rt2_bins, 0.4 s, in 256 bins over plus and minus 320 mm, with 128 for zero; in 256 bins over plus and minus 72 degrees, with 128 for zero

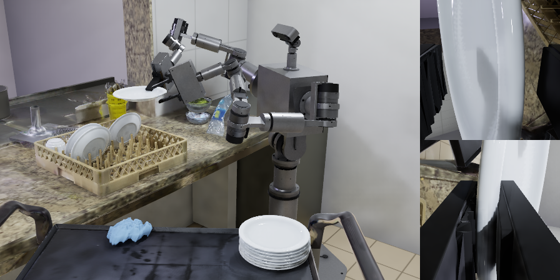R 527 -66 384, 62 67 -39, 27 28 92, 7. L 514 24 391, 82 -41 -40, -35 19 -92, 50. Camera 928 1741 844, -32 -88 -34, -94 34 0

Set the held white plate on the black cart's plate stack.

0 128 128 128 128 128 128 255 128 128 128 128 128 128 255
